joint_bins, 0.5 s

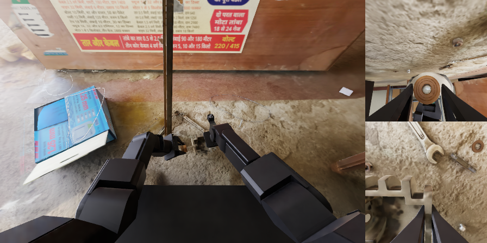R joints -18 3 31 -51 -17 -9 55, 524 -111 82, 17 4 -98, 22 -97 0, 8. L joints 18 2 -3 44 115 55 -24, 488 29 87, 17 -70 -69, 98 17 6, 40. Torso joints 312. Base. Camera 218 25 802, 50 1 -86, 0 -100 -1

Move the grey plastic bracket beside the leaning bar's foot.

128 128 128 129 128 128 128 0 128 128 128 128 128 128 126 137 128 128 128 128
